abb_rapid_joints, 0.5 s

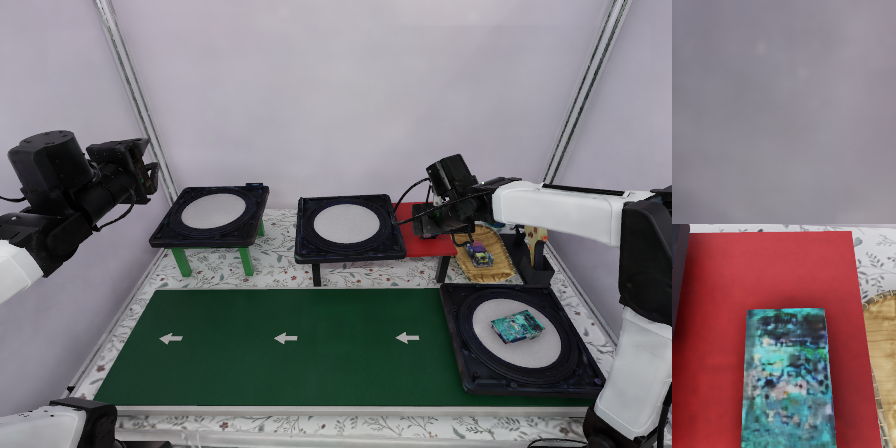R joints 29 103 80 -26 18 19, 448 -209 177, 71 4 -70, 5 -100 0, 79. L joints -9 57 56 -1 -6 -91, 359 354 404, 100 -7 -2, 2 0 100, 41. Camera -200 -4 667, 80 3 -60, 2 -100 -2
T_ROB_R: MoveAbsJ [28.6,103.0,80.3,-25.6,17.6,18.9], vmax, fine, tool0;
T_ROB_R: g_MoveTo 78.8;
T_ROB_L: MoveAbsJ [-8.9,57.3,56.4,-0.6,-5.5,-90.7], vmax, fine, tool0;
T_ROB_L: g_MoveTo 41.2;

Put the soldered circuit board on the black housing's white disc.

T_ROB_R: MoveAbsJ [27.5,108.4,82.2,-21.9,16.7,17.8], vmax, fine, tool0;
T_ROB_R: g_MoveTo 79.0;
T_ROB_L: g_MoveTo 41.0;
